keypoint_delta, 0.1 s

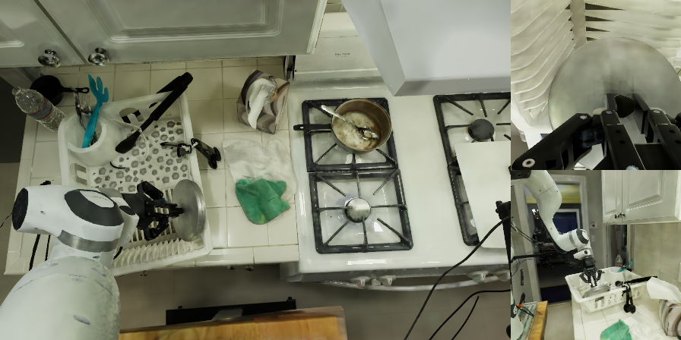R -202 854 144, 52 85 13, -23 0 97, 22. Camera 975, 0 96 28, 100 0 0

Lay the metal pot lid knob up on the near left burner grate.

R523444508480509517488511473
